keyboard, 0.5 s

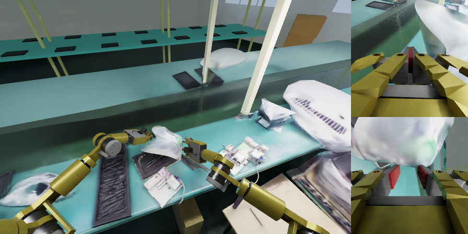R 51 703 565, -40 59 71, 0 -77 64, 38. L -131 686 633, 51 58 63, 77 1 -64, 0. Base. Camera 838, 0 65 76, 100 0 0

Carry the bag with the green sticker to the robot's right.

B 10 -19 -2.9
